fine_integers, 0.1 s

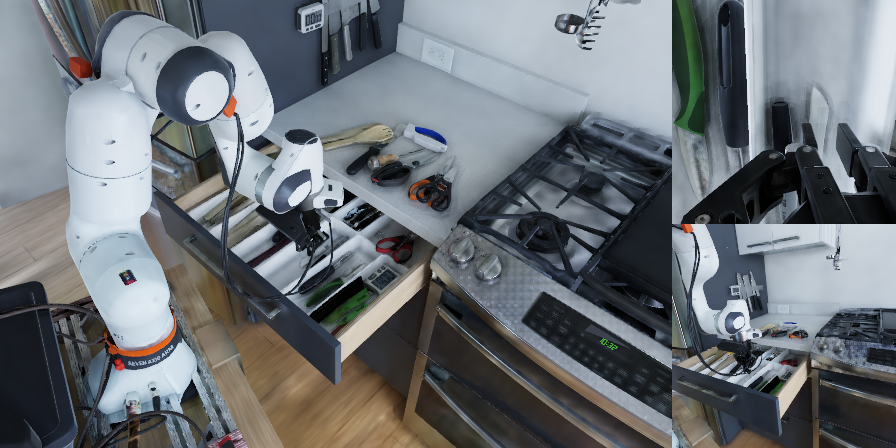R 412 143 -100, 0 1 -100, -28 96 0, 22. Camera 33 -660 873, 35 61 -71, 87 -50 0
41152,14269,-10015,-4390,31071,75,2231

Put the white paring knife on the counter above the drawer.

40933,14465,-11712,-4405,31092,67,2261
